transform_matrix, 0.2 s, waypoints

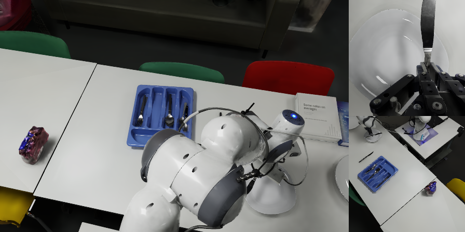R 466 -329 97, -15 5 -99, 45 89 -3, 10. Camera 12 -95 1110, 53 12 -84, 22 -98 0
matrix: -0.880 0.449 -0.154 0.466 0.448 0.893 0.049 -0.329 0.159 -0.026 -0.987 0.097; gripper: 0.010

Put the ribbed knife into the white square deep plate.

matrix: -0.867 0.472 -0.159 0.440 0.464 0.882 0.086 -0.363 0.181 0.001 -0.983 0.100; gripper: 0.000
